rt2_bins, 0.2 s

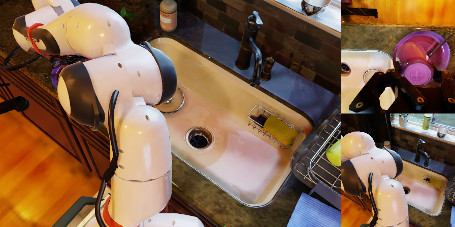R 280 611 134, 0 1 -100, -4 100 1, 62. Camera -97 -155 1084, 40 35 -85, 66 -75 0

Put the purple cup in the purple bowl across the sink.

0 127 131 113 128 128 128 193
